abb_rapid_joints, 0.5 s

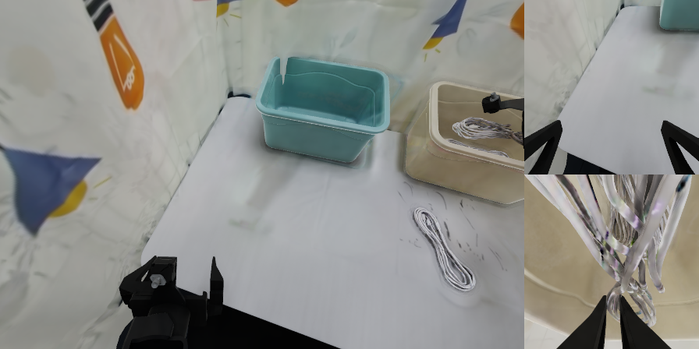R joints -82 58 108 -52 -64 59 67, 527 -555 159, -20 -29 -94, 85 -53 -2, 13. L joints -49 -2 -17 132 -17 15 -27, 289 162 120, 85 7 -53, 1 -99 -12, 99. Torso joints 60. Base. Camera 218 24 557, 50 0 -86, 0 -100 0
T_ROB_R: MoveAbsJ [-81.8,58.2,107.6,-51.9,-63.6,58.8,67.2], vmax, fine, tool0;
T_ROB_R: g_MoveTo 12.5;
T_ROB_L: MoveAbsJ [-49.1,-2.3,-17.3,131.5,-17.2,15.4,-27.3], vmax, fine, tool0;
T_ROB_L: g_MoveTo 99.1;
Set_torso [59.9];
Set_base [0.0,0.0,0.0];

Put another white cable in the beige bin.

T_ROB_R: MoveAbsJ [-76.2,54.9,107.6,-47.2,-57.4,56.3,57.5], vmax, fine, tool0;
T_ROB_R: g_MoveTo 0.0;
